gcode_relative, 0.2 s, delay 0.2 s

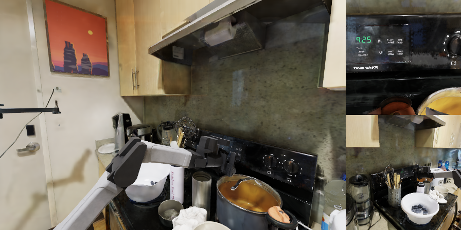R 652 -199 175, 94 -19 -27, -20 -98 -1, 74. Camera 11 -435 517, 73 67 -12, 67 -74 0

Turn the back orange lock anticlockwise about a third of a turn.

G91 G1 X-0.5 Y6.3 Z-0.7 A-0.5 B0.6 C-11.0 S73.9
